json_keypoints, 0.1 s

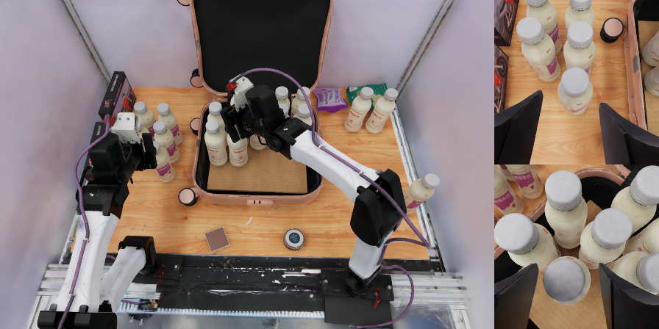R 373 74 252, 62 64 -45, 72 -69 1, 59. L 264 322 247, 92 5 -39, 6 -100 -1, 57. Camera -189 -25 961, 51 6 -86, 10 -100 -2
{"right": {"points": [298.7, -2.2, 307.0, 344.9, 101.8, 252.1, 401.8, 46.8, 252.9]}, "left": {"points": [153.7, 315.9, 293.6, 266.2, 284.1, 246.7, 261.9, 360.6, 247.2]}}

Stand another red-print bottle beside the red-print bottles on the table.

{"right": {"points": [298.5, -3.1, 293.4, 343.6, 99.6, 235.5, 399.8, 45.2, 235.6]}, "left": {"points": [153.6, 315.9, 293.5, 266.1, 284.2, 246.5, 261.8, 360.6, 247.0]}}
